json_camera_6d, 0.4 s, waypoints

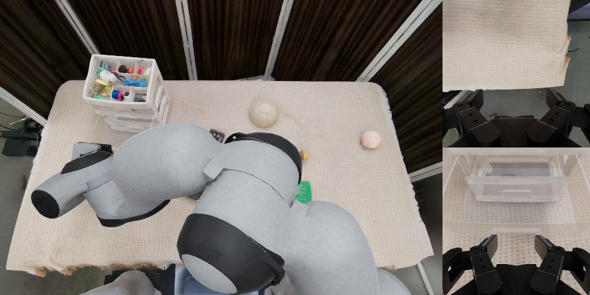R -346 25 805, 6 -28 96, 100 9 -3, 54. L -596 91 571, -1 39 92, 1 92 -39, 85. Camera 845, -1 -37 -93
{"right": {"position": [-0.346, 0.025, 0.805], "rotation": [0.075, -0.955, -0.288, 0.996, 0.088, -0.032], "gripper": 0.054}, "left": {"position": [-0.596, 0.091, 0.571], "rotation": [1.000, 0.000, 0.013, 0.005, 0.919, -0.394], "gripper": 0.085}}

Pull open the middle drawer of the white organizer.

{"right": {"position": [-0.339, 0.031, 0.800], "rotation": [0.075, -0.949, -0.307, 0.995, 0.094, -0.046], "gripper": 0.047}, "left": {"position": [-0.596, 0.091, 0.571], "rotation": [1.000, 0.000, 0.008, 0.003, 0.920, -0.391], "gripper": 0.085}}
